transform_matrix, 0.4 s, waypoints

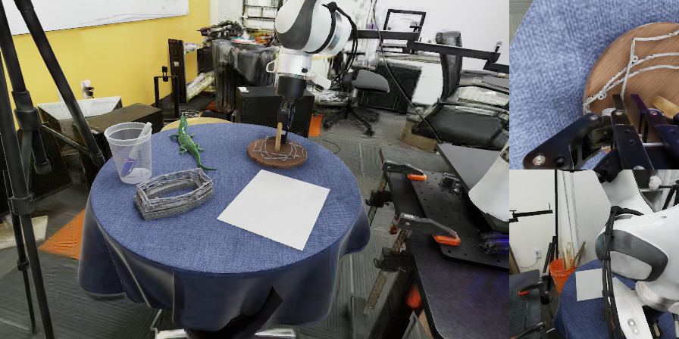R 472 -203 28, 2 28 -96, 7 96 28, 14. Camera 413 556 378, 15 -84 -52, -98 -21 6
matrix: -0.997 0.070 0.021 0.472 0.073 0.958 0.276 -0.203 -0.001 0.277 -0.961 0.028; gripper: 0.014

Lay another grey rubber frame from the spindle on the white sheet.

matrix: -0.997 0.070 0.017 0.470 0.072 0.958 0.277 -0.204 0.003 0.278 -0.961 0.028
